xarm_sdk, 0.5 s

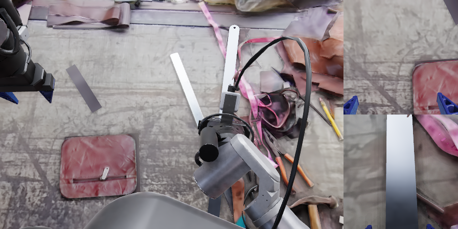R 459 -15 15, 64 14 -75, 22 -98 0, 51. L 290 407 154, -4 -2 -100, 40 -92 0, 75. Camera 129 1 861, 33 13 -94, 37 -93 0
right.set_servo_cartesian([458.6, -14.7, 14.9, 179.9, -41.2, 12.7])
right.set_gripper_position(418)
left.set_servo_cartesian([289.9, 407.3, 154.2, 179.9, 2.4, 23.7])
left.set_gripper_position(614)

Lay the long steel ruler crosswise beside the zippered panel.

right.set_servo_cartesian([458.0, -14.0, 8.2, 179.9, -41.2, 12.6])
right.set_gripper_position(416)
left.set_gripper_position(616)
